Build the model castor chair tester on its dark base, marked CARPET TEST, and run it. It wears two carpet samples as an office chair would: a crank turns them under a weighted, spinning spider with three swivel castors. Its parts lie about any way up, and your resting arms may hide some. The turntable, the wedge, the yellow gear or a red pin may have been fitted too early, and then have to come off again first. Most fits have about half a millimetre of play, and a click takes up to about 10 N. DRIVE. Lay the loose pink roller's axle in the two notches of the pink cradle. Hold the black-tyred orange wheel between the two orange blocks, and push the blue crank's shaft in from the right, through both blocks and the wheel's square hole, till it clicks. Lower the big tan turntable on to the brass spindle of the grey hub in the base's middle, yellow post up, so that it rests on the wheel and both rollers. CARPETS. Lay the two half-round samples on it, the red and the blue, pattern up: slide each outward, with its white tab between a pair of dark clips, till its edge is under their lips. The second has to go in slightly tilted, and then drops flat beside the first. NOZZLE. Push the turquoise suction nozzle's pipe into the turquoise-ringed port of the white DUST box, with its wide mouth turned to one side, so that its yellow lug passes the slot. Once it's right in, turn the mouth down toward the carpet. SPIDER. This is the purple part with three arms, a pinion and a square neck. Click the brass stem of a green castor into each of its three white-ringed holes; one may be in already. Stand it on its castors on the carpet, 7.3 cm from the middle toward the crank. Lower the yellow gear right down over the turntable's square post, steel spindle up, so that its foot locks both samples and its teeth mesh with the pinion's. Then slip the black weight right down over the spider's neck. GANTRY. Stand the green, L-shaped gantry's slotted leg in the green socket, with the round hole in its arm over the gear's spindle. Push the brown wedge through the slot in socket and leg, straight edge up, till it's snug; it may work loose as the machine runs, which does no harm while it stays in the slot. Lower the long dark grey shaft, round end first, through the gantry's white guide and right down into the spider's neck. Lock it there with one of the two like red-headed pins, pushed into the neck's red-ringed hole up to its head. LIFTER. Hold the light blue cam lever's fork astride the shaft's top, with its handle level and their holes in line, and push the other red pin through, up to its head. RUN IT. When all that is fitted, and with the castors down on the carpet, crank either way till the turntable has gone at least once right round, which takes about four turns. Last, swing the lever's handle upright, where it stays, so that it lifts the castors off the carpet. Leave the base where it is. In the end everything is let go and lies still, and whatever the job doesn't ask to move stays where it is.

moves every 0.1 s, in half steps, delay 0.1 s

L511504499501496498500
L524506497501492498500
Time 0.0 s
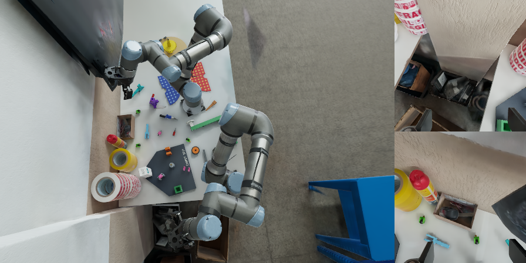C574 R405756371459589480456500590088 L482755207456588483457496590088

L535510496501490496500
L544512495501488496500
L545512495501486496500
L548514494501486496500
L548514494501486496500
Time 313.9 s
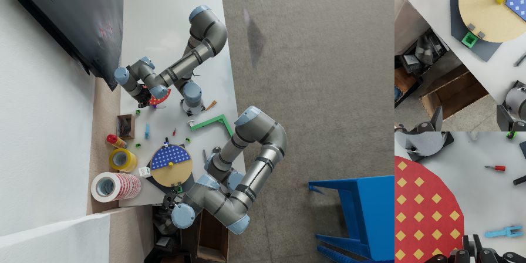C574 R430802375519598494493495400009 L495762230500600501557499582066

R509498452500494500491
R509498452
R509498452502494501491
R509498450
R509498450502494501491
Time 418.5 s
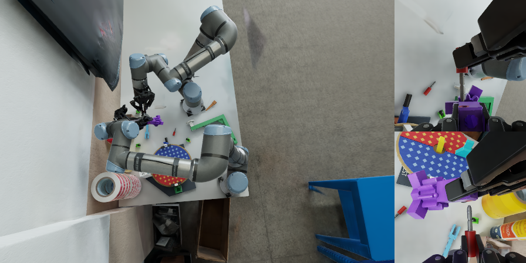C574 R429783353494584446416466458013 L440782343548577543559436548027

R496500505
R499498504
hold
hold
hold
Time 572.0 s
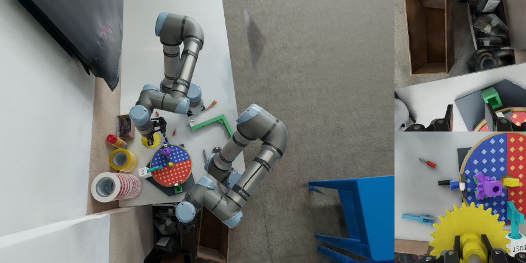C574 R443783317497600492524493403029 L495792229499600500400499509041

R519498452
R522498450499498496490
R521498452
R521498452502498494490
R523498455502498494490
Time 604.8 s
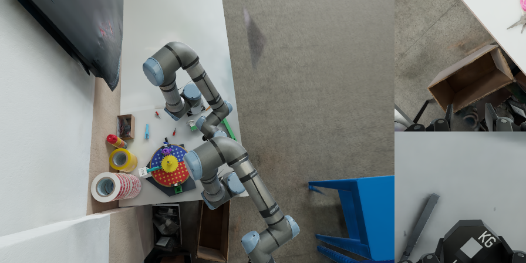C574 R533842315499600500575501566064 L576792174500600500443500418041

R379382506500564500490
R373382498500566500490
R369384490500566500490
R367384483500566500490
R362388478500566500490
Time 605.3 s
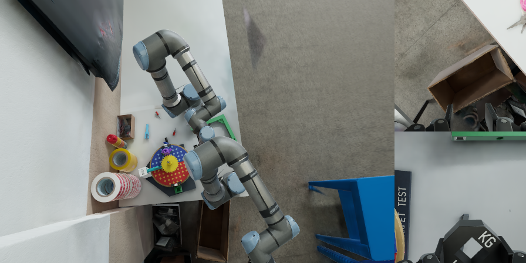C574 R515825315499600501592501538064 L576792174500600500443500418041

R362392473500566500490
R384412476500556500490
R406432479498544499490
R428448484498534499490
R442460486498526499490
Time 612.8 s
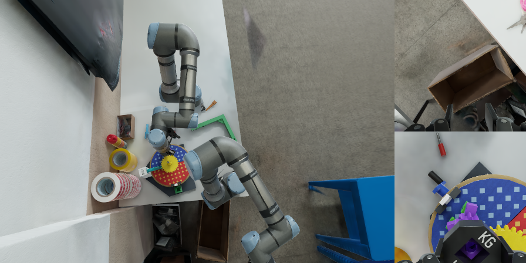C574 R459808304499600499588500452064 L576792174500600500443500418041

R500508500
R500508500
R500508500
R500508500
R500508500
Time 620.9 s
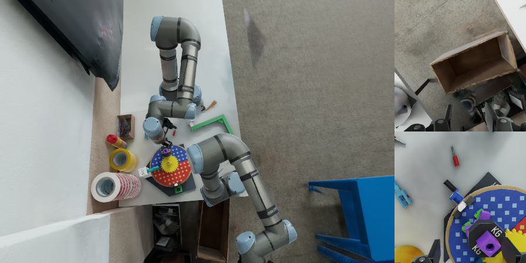C574 R455798314499600498588500453074 L562790180495599510455506411041

R486482538 L455490524510486501500
R485482535 L457490522508488500500
R485482535 L457490522508488500500
R485484535 L457490522507488498500
R484484537 L457490524507488498500
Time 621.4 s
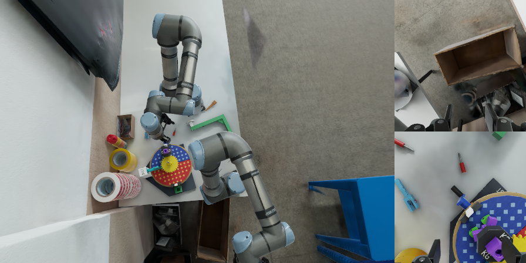C574 R453795319499600499589500454074 L556788183494599514461510409041

R484486537 L458492527507486498500
R484486539 L458492527507486498500
R484486539500498500500 L458492527507486498500
R484486539 L458492527507488498500
R486488539 L459492525507488498500
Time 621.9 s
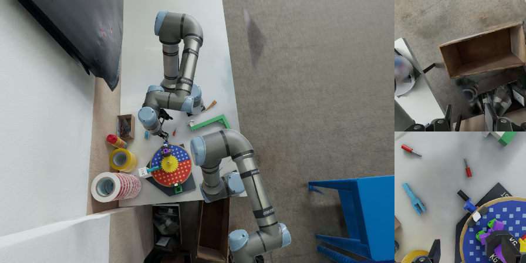C574 R451793325499600499589500454074 L550787187494598517468514406041

R486490539 L460492527506488495500
R486492539 L460494527506488494500
R483494541503498499500 L461494530504488493500
R483496541 L461494532504488493500
R483496541 L463494532504490493500
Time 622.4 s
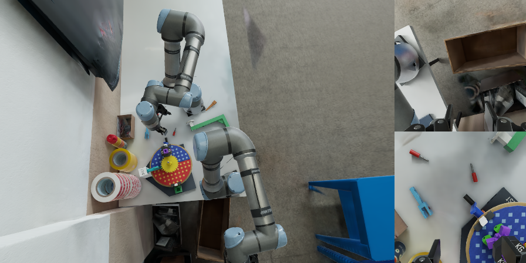C574 R449791330499600499589500455074 L544786191495598520474518405041

R483496541 L463496532504490493500
R485496541 L462496534504490493500
R486496539 L463496532504490493500
R485498541 L465498533503490490500
R485498541501498498500 L466500535501490490500
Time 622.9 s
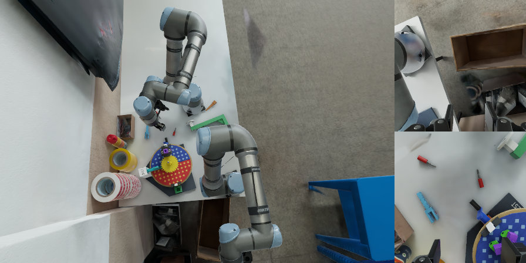C574 R446790336499600499590500455074 L538786196497598522480521404041

R483500541 L468500536499490489500
R482500543 L469502538499490489500
R482502543 L470502541499490489500
R484502543 L470502541500490487500
R484502543 L470502541500490487500
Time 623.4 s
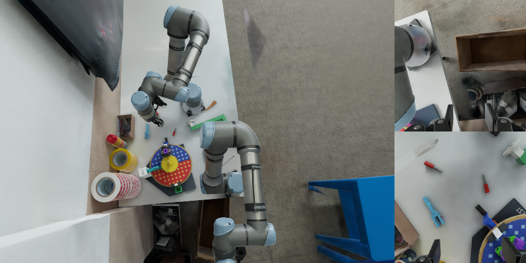C574 R443790342500600499590500456074 L533786201502598522487522403041

R486502539 L473502538499492489500
R486504539500498500500 L475502538497492489500
R486506539 L477504539497492489500
R485508541 L479504541495492488500
R485510541 L478504543495494488500
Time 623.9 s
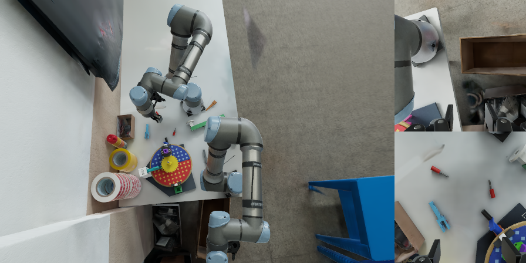C574 R441790347500600499590500457074 L529786206506598521492522403041

R482510543503498499500 L480506544493494487500
R482512543 L479506546493494487500
R482512543 L479506546493494487500
R486510538 L482506536495494490500
R492508527 L486506538493494489500
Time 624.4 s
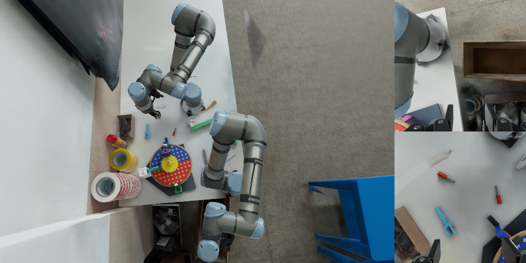C574 R438791354500600500591500457074 L526787213512598519497519402041

R495504517 L488506538493494489500
R499504510 L489508543491496489500
R500502506 L488508544491496489500
R501502504 L489508547489496488500
R501502504 L489510547489496488500
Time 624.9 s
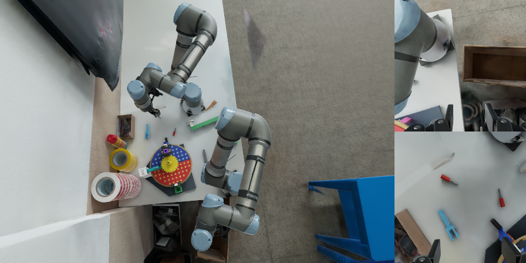C574 R437792356500600500591500458074 L524788219517597515501515401041

L489510547489496488500
L491508537490496491500
L492508537490496491500
L494508538490496493500
L495510542490496493500
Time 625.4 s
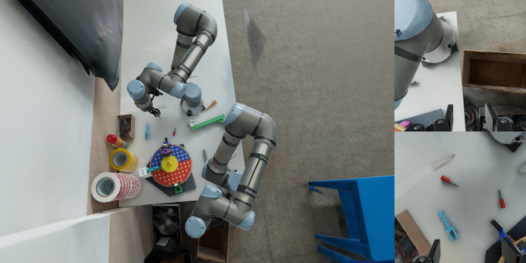C574 R437792357500600500591500458074 L522789226522597511504510401041

L496510545488498492500
L496510547488498492500
L498510547488498492500
L498510547488498492500
L499508535490498493500
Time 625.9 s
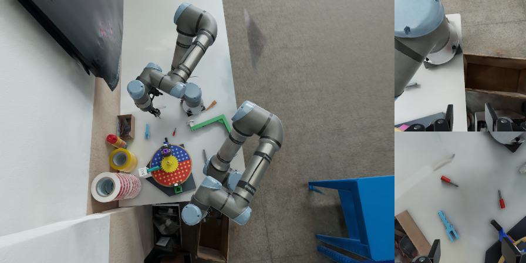C574 R437792357501600500591500458074 L521790232526596505505504400041

L499510535489498494500
L501510538489498494500
L501512542489498494500
L501512544487498494500
L502512547487498494500
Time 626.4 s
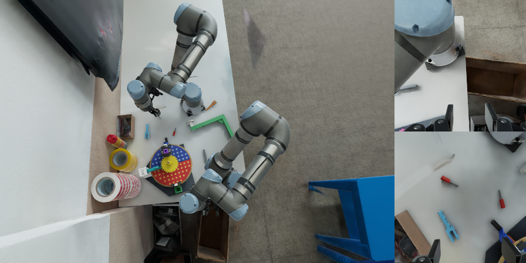C574 R437792357501600500591500458074 L521792238529596501506499400041

L502512547487500494500
L503512545487500496500
L503512543487500496500
L505512544487500496500
L505512545486500498500
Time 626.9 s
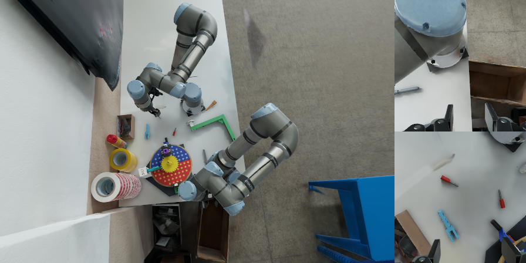C574 R437792357500600500591500458074 L521793244532595494507492401041

L505512545486500498500
L506512548486500498500
L506512548486500498500
L506512542489500496500
L506512540490500499500
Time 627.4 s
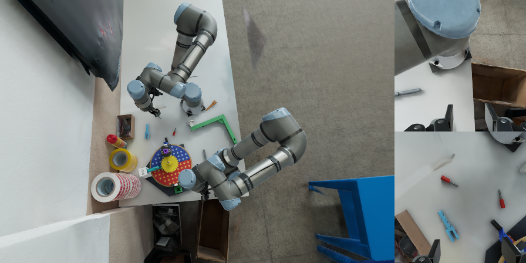C574 R437792357500600500591500458074 L522795252533594487507484402041

L506512540490500499500
L508512542488500498500
L507514544487500500500
L508514547487500500500
L508514547487500500500
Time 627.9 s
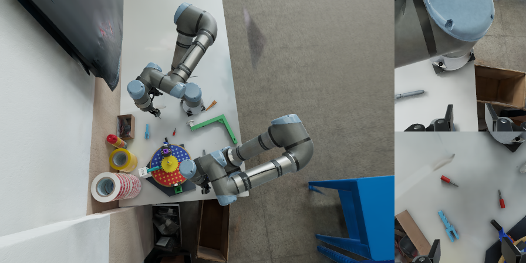C574 R437792357500600500591500458074 L523797258533592482507478403041

L507512538490500499500
L509512538489500501500
L509512538489500501500
L510514541489500501500
L510514543489502503500
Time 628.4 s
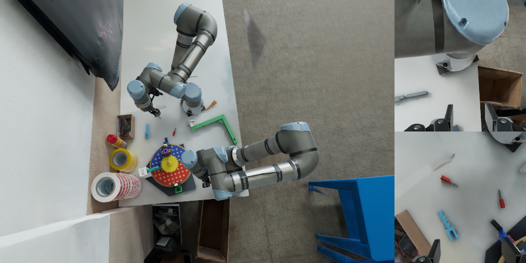C574 R437792357500600500591500458074 L524799264533591476507473404041

L509514545489502503500
L509514545487502502500
L509512538489502503500
L509512538489500503500
L509512538491500503500
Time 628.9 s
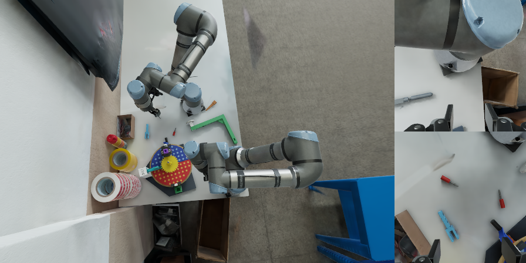C574 R437792357500600500591500458074 L525801271532590470506467406041

L510514541491500503500
L510514543490502505500
L511516545490502505500
L511516545490502505500
L511516545490502505500
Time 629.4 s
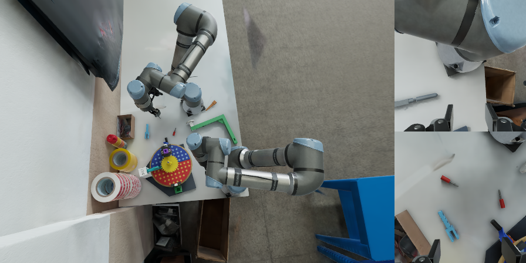C574 R437792357500600500591500458074 L526803277530589466507462408041

L512514543490502505500
L512514543490502505500
L511514545489502507500
L511514545489502507500
L511514545491502508500
